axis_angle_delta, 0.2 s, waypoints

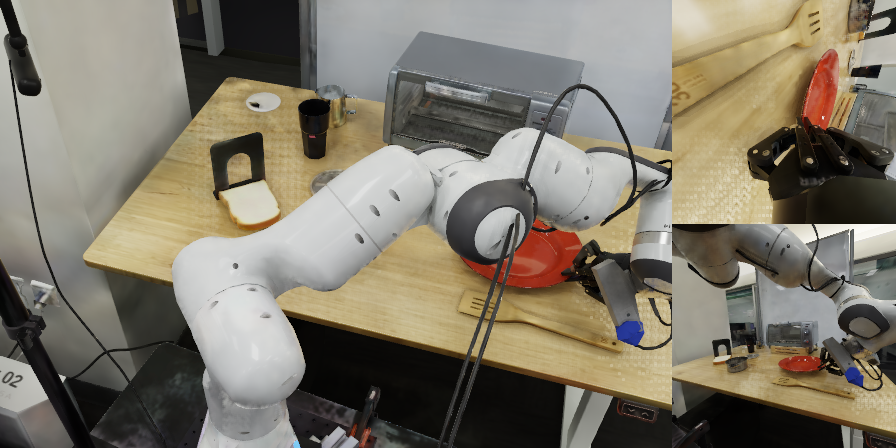R 568 -384 35, 34 68 -66, 30 58 76, 9. Camera -472 -346 1034, 67 29 -68, 40 -92 0

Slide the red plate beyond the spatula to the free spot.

position: 0.6 -5.0 -0.3; rotation: 0.05 -0.09 -0.99 8.4; gripper: 0.0
